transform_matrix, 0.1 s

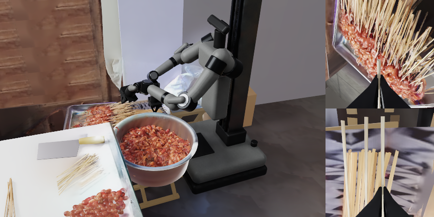R 228 -335 252, 0 -2 -100, 2 100 -2, 2. L 458 -225 447, 36 -41 -84, -28 81 -51, 2. Camera 825 1505 1601, -28 -78 -56, -94 33 0
right matrix: -1.000 0.022 0.002 0.228 0.022 1.000 -0.018 -0.335 -0.003 -0.018 -1.000 0.252; gripper: 0.002
left matrix: -0.888 -0.283 0.361 0.458 -0.423 0.810 -0.406 -0.225 -0.178 -0.513 -0.840 0.447; gripper: 0.002

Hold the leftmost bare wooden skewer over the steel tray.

right gripper: 0.000
left matrix: -0.905 -0.250 0.343 0.453 -0.389 0.812 -0.435 -0.237 -0.170 -0.527 -0.833 0.427; gripper: 0.000
